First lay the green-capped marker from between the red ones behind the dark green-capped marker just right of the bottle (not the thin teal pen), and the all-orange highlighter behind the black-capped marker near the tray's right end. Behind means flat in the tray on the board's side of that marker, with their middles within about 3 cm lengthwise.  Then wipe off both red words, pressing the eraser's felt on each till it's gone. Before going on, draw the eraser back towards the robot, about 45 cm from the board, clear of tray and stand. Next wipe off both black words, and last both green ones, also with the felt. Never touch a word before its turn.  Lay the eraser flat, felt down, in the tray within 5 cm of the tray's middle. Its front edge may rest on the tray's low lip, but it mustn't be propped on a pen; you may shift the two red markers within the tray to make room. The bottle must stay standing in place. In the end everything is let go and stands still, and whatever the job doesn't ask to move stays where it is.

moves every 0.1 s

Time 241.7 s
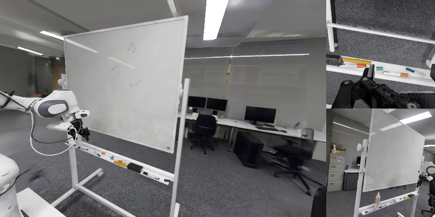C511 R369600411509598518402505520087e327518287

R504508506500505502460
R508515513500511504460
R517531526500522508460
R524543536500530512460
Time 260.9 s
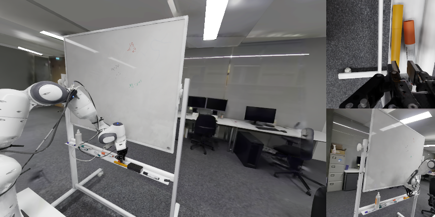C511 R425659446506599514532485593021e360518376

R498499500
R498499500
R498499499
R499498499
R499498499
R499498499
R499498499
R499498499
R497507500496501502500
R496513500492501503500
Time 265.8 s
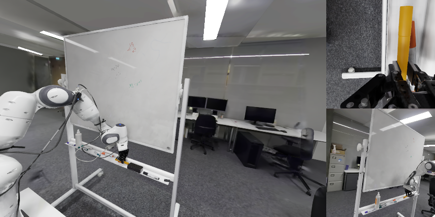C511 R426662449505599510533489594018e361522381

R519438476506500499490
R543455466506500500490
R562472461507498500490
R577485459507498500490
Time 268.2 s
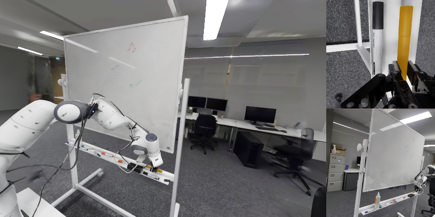C511 R496658427512594533533465588018e394537373

R495501498
R496502497
R497502497
R499501498
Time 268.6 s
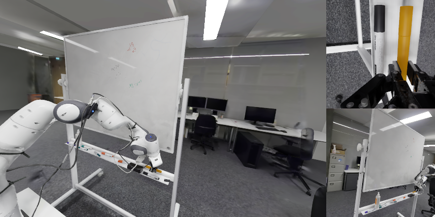C511 R495658427512594533533465588018e394536373

hold
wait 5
R502508502497500500490
R502515503495500501490
R503516504495500501490
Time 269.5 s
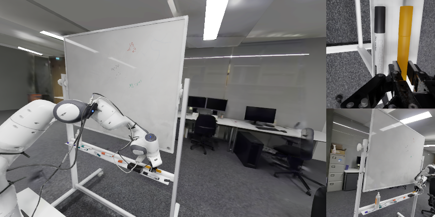C511 R495658427512594533533465588018e394536373

R504520504494501502490
R507521503494501501490
R510520504495501501490
R511517503495501501490
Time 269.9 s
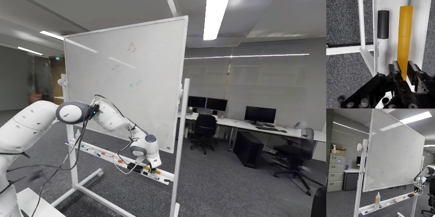C511 R493662428510595530533468589018e394538375

R512516503496501500490
R511515504496501500490
R511515505497501500490
R510514504497501500490
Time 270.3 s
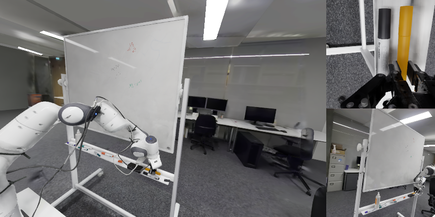C511 R494664428510595530533469589018e395540376

R510513504497501500490
R510513505497501500490
R510511505497502500490
R510510505497502500490
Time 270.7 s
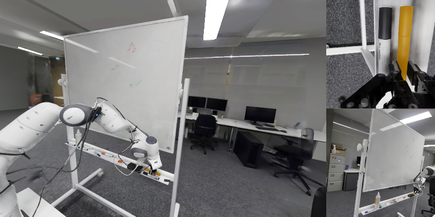C511 R494666428510595529533469589018e396541376

R509508504
R509508503
R509507503
R509507502
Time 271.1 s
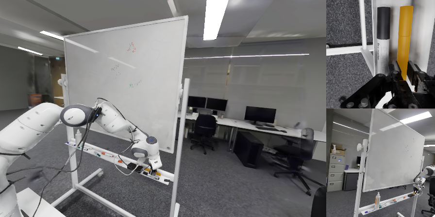C511 R494666429510595529534469589018e396542376

R508507502
R506506502
R503504501
hold
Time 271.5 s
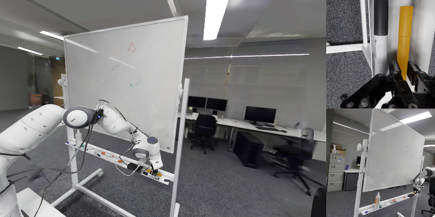C511 R497669429511596526535471589018e397545378

hold
R498497499
R498497499
R497497499
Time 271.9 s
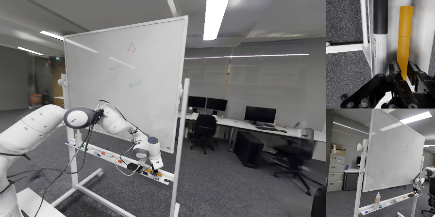C511 R497669429511596526535472589018e397545378

R497498499
R497498499
R497498499
R498498499
R498498499
R498498499501499500514
R498498499
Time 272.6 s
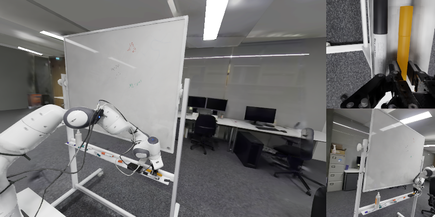C511 R497669429511596526535472589022e397545378

R497498499
R497499499501499500496
R498500500501499500490
R498501500501499500493
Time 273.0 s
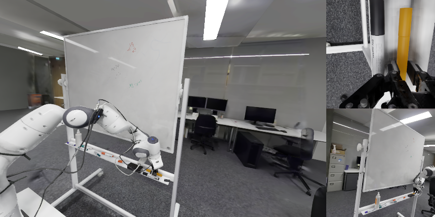C511 R496668429510596527534471590021e397544378

hold
hold
hold
hold
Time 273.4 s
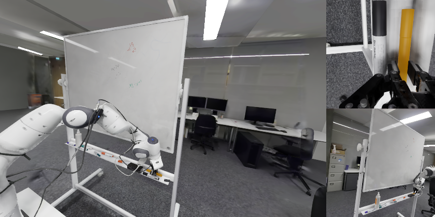C511 R496668429510596527534471590022e397544377

hold
hold
hold
hold
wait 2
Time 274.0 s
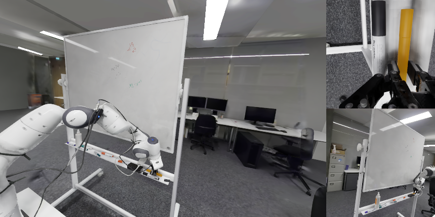C511 R496668429510596527534471589022e397544377

hold
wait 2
R499490496
R497478493502500499500
R485464491501500499540
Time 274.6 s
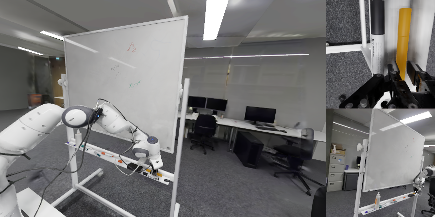C511 R496666429511595528534470589023e396542377

R473453489500500500540
R446460498497500502540
R423471508494499503539
R407485516491500503529
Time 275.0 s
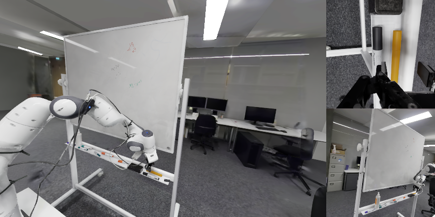C511 R484655430509595529533470590058e387531374

R403494519490500503520
R415498514491501502510
R430497509492501501500
R454496501493502500500
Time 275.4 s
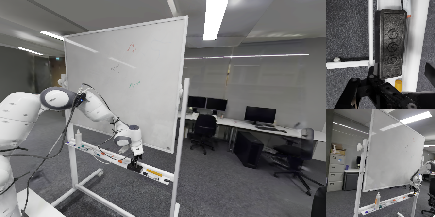C511 R457655438506597522532477592074e374523375

R472495497495502500500
R488495494496503499500
R498495493497503499500
R503496494497502499500
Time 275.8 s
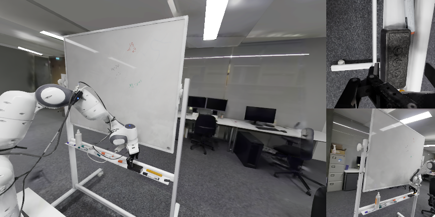C511 R451655438506598520533479592074e371521374

R505496496498502499500
R505496497498502499500
R504497498
R503497499
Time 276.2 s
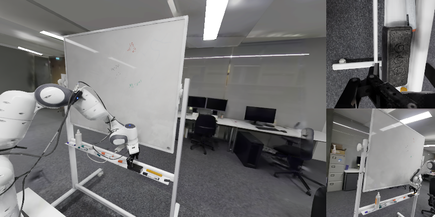C511 R452655437506598519533480592074e370521374

R502498500
hold
hold
hold
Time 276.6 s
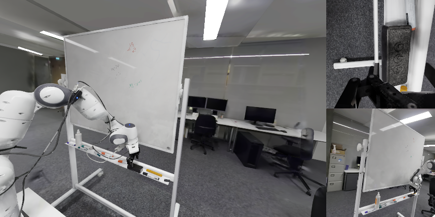C511 R452654437507598518534480592074e370521374

hold
R501508503495499502500
R501516504491499503500
R502522506492500503500
R505527508494500502500
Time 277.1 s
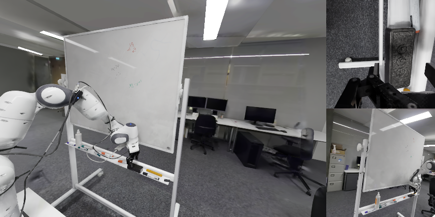C511 R451656437505599513534486593074e370522376

R507525506496500501500
R507523505497500501500
R507520505
R506518506
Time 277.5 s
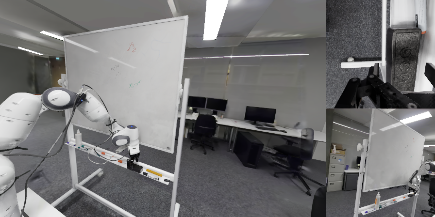C511 R451661437505599510534489593074e371525379

R505517506
R505517507
R505517507
R505516508
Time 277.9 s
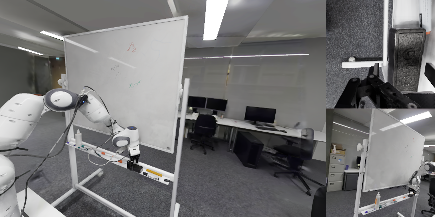C511 R451663437504600509534490594074e372526381

R505514508
R505511508
R505509508
R505508508
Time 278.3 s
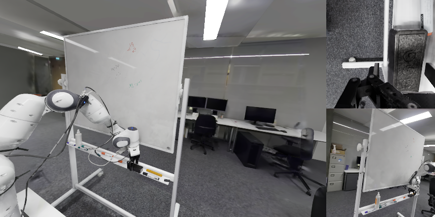C511 R451665437504600508534491594074e372528382

R505508507
R505506504
R504504502
R502501501
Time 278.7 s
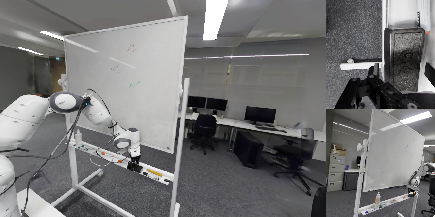C511 R453667439504599510535490593074e374529383

hold
R499498500
R498498499
R498498499
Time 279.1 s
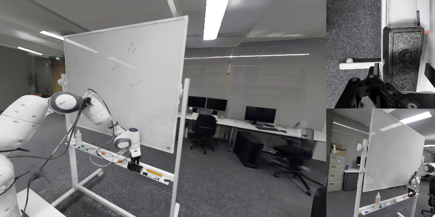C511 R453667439504599510534489593074e374530383

R498498499
R498498499
R498498499
R498498499
R498498499
R498498499500500500460
R498498499500500500460
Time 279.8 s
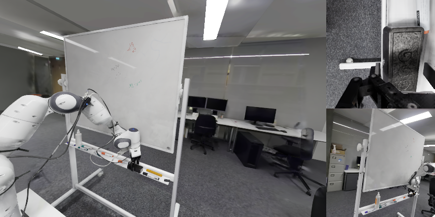C511 R453667439504599510534489593065e374530383

R498498499500500500460
R498499499500500500460
R498499498500500500460
R498500498500500500460
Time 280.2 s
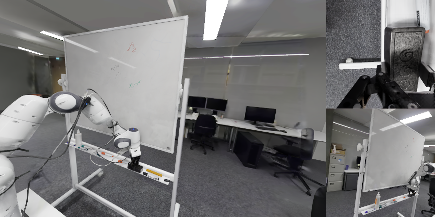C511 R453667439504599510534489593053e374529383

R498500498500500500460
hold
hold
hold
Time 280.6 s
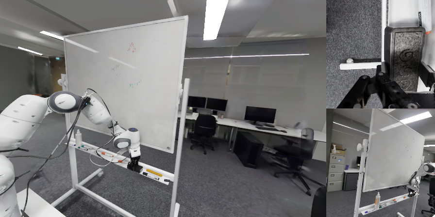C511 R452667438504599510534489593053e374529382

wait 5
R499489498502500500490
R498478495503500499490
R494456487508500497490
R490439479512501496490
